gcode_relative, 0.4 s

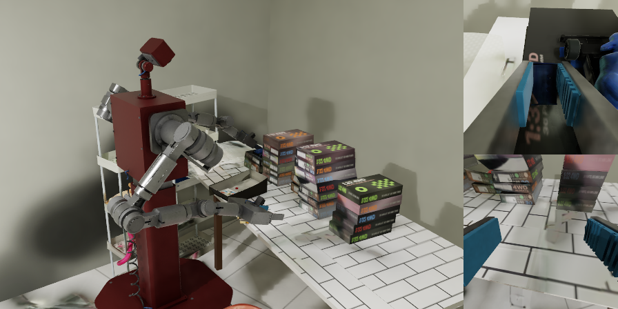R 288 -385 135, 94 1 -35, 1 -100 1, 74. L 756 266 106, 81 -8 -59, -11 -99 0, 21. Camera -668 -1443 879, 55 76 -34, 81 -59 0

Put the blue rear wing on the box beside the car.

T2 G91 G1 X0.0 Y0.0 Z0.0 A0.0 B0.5 C0.0 S32.1
